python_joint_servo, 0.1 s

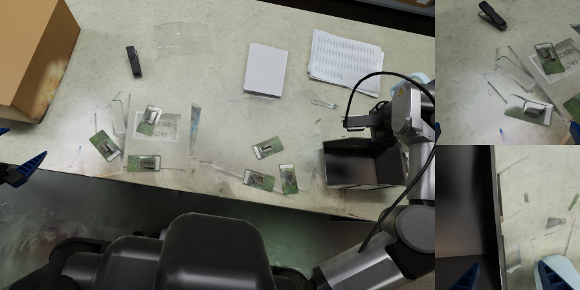R joints -112 -76 101 -52 79 -89 -7, 469 -494 146, 9 -22 -97, 99 13 6, 47. L joints 45 59 89 -121 -56 -80 -67, 245 414 243, 75 -31 -59, -38 -93 1, 101. Camera 144 16 846, 28 -6 -96, 15 -98 11
right.servo_j([-1.948, -1.335, 1.756, -0.906, 1.376, -1.558, -0.130])
right.gripper.move(0.047)
left.servo_j([0.792, 1.036, 1.560, -2.120, -0.969, -1.396, -1.177])
left.gripper.move(0.101)

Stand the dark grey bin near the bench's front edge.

right.servo_j([-2.021, -1.312, 1.891, -0.960, 1.374, -1.561, -0.098])
right.gripper.move(0.046)
